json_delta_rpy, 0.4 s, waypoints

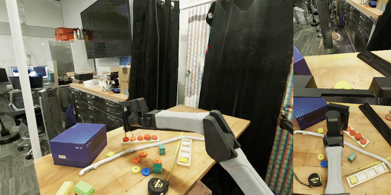R 657 43 95, 93 -14 -34, -15 -99 0, 32. Camera 66 440 447, 71 -66 -25, -69 -73 -4

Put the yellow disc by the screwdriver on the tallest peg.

{"arm": {"position": {"x": 12.6, "y": 1.5, "z": -11.9}, "rotation": {"roll": 0.0, "pitch": 1.3, "yaw": 0.0}, "grip": 0.28}}
